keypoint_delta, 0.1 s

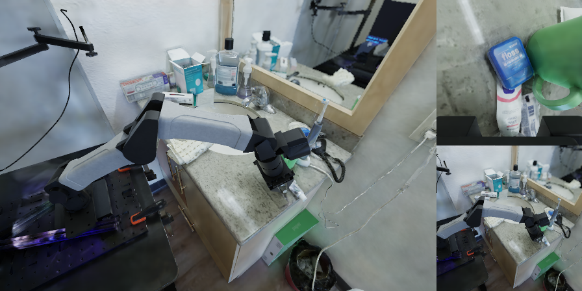R 208 500 322, 39 88 27, 87 -45 22, 22. Camera 518, 1 70 71, 100 -1 0

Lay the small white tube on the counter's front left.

R502503499509496503499500501
